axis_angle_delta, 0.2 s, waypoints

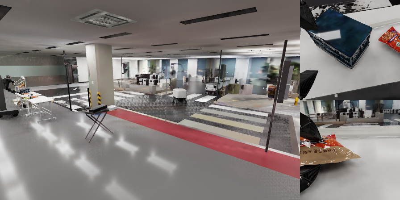R 422 -39 39, 91 6 -41, -41 -2 -91, 47. L 314 398 355, 48 -12 -87, -84 21 -50, 79. Camera -1186 -7449 1100, 77 60 -22, 62 -79 0

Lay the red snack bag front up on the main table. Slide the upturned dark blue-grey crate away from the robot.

right position: 0.0 0.3 0.5; rotation: -0.48 -0.34 0.81 1.3; gripper: 6.8
left position: 0.0 0.0 0.0; rotation: -0.53 -0.20 0.82 0.1; gripper: 8.0
